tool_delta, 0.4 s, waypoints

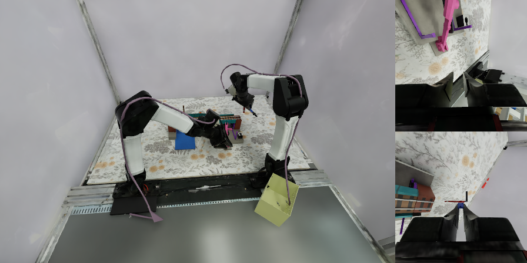R 296 562 803, 30 82 50, 65 -55 52, 9. L 151 619 562, 71 63 32, 69 -71 -14, 28. Camera 707, 0 69 73, 100 0 0

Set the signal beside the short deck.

R468451430504538556491 L500500500500500500501
